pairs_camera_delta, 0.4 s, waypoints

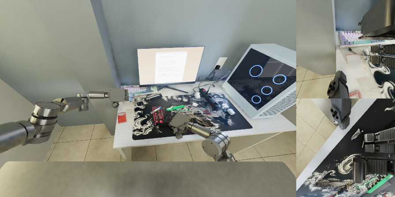R 201 223 696, 24 77 59, 18 56 -81, 58, tips -60 -58 142, -73 -122 139, -51 -145 140, -6 -90 64. L -203 18 824, -23 34 91, 82 -43 37, 89, tips -60 65 141, -78 163 130, -56 190 129, -11 105 32. Base. Camera 686, 1 -69 -72

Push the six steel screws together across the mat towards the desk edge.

R: position x=-4 y=+1 z=-1 rotation rx=-0.4 ry=+2.4 rz=+3.1 grip=+3 thumb thumb_x=+1 thumb_y=-1 thumb_z=-1 index index_x=+0 index_y=-1 index_z=+0 middle middle_x=+0 middle_y=+1 middle_z=+0 ring ring_x=+0 ring_y=+0 ring_z=+0 | L: position x=+0 y=-1 z=+0 rotation rx=+0.1 ry=+0.0 rz=+0.5 grip=+2 thumb thumb_x=+0 thumb_y=+0 thumb_z=+0 index index_x=+0 index_y=+0 index_z=+0 ring ring_x=+0 ring_y=+0 ring_z=+0 | base forward=+0 left=+0 turn_left=+0.0
